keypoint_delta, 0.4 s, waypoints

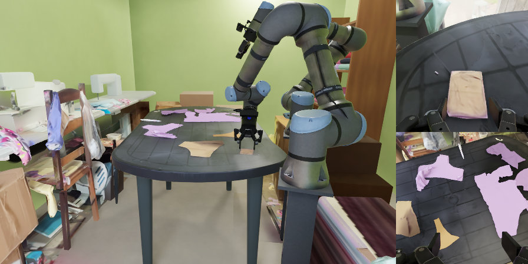R 235 -38 1525, -46 88 14, 32 1 95, 88. L 234 380 1135, -17 68 -71, -97 1 24, 64. Camera 387, 0 26 97, 100 0 0

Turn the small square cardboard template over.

L500503500504500498495499500
